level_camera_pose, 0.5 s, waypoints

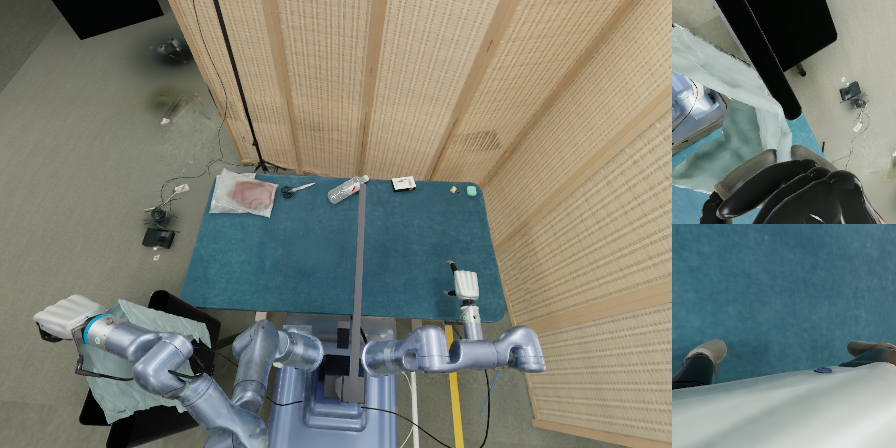R 449 1158 359, -35 82 46, 9 -45 89, 100, tips -5 72 141, -10 160 142, -27 84 109, -35 83 78, -49 87 64. L -536 714 104, -22 97 13, -84 -26 48, 8, tips 18 92 110, 45 108 138, 49 71 98, 49 79 70, 60 81 55. Camera 1343, 1 89 45, 100 -1 0
R612790340465582546509455589100t500500500i500500500m500500500r500500500l500500500 L366679276478597513416474548008t500500500i500500500m500500500r500500500l500500500

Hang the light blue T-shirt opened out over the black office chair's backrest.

L362679276477596513416473548000t500500501
